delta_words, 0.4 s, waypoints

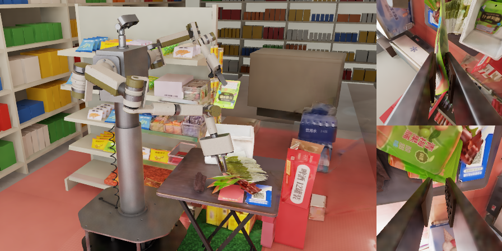R 169 767 1501, 28 95 -10, 90 -30 -32, 15. L 201 445 1899, 43 69 -58, 8 61 79, 10. Camera 909, 0 34 94, 100 0 0

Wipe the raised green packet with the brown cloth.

R right 5 up 1 tipaway 0 close 1 L up 1 near 1 tipnear 1 close 5
